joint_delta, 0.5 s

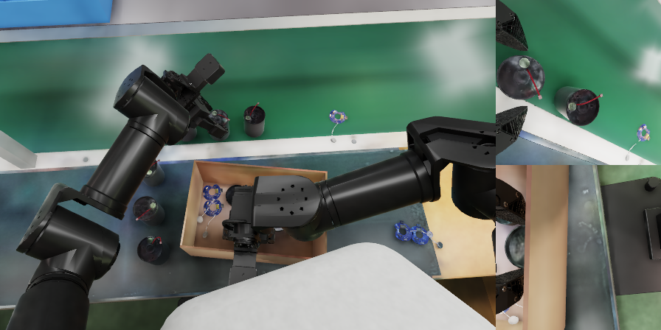R joints -79 -21 111 -115 21 18 73, 282 17 67, 1 -1 -100, 15 99 -1, 58. L joints -53 15 -45 -63 -4 53 -54, 608 79 67, 24 -43 -87, -87 -50 1, 74. Camera 148 28 861, 38 -2 -93, -7 -100 0

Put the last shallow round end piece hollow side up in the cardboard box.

R532505504527527488491493 L501500498507501493505499
